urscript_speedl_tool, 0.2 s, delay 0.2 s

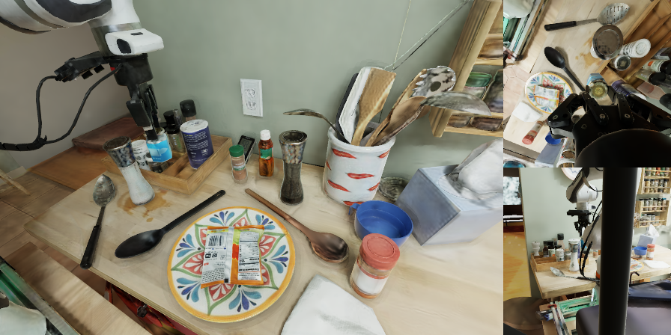R -256 237 505, 1 100 -3, -18 3 98, 49. Camera 449, -5 59 81, 100 8 0

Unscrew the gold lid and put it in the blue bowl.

speedl(in_tool([-0.013, -0.053, 0.206, 0.00, 0.00, 0.64]), a=5)
rq_move(232)
